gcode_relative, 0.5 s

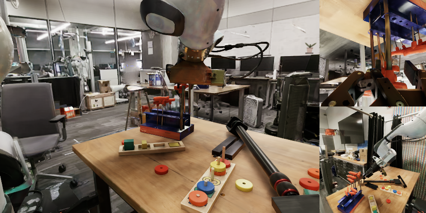R 565 150 204, 47 60 -65, -74 67 7, 36. Camera 65 -308 277, 63 75 -21, 76 -65 -2

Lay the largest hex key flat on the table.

G91 G1 X15.2 Y19.2 Z-16.7 A0.0 B0.0 C0.0 S36.3
